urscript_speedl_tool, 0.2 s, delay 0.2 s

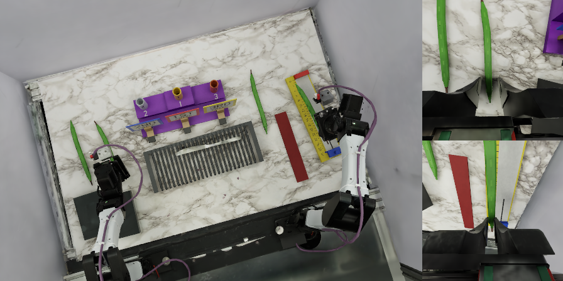R 393 1245 174, -14 96 25, 91 3 41, 15. L -358 1324 55, -27 70 66, 92 -1 38, 41. Camera 1342, 0 99 11, 100 0 0

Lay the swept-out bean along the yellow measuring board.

speedl(in_tool([-0.027, 0.005, 0.085, -0.02, 0.02, 0.01]), a=5) # right
rq_move(255) # right
speedl(in_tool([0.000, 0.000, 0.000, 0.00, 0.00, 0.00]), a=5) # left
rq_move(136) # left
